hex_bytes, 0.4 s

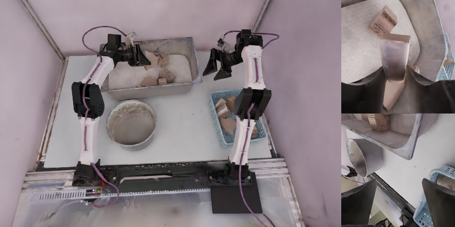R 193 754 598, -70 70 16, 71 66 22, 83. L -121 811 724, 78 46 43, 62 -68 -40, 33. Camera 966, 1 89 46, 100 -1 0

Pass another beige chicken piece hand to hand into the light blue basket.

93068199DA2B86D9A500B7D48C77D66FB7EE55FBD8
